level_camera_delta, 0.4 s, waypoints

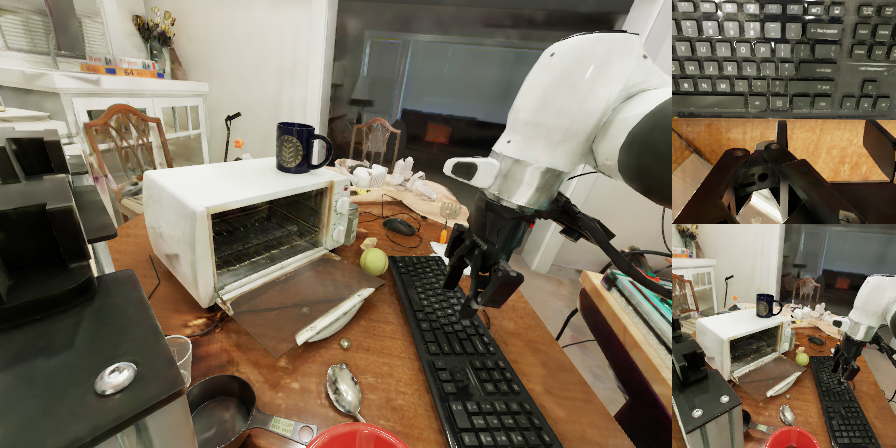R 215 273 343, -12 99 0, 5 0 -100, 60. Camera 385, 4 44 90, 99 -10 0

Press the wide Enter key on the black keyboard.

R512496496500501498528
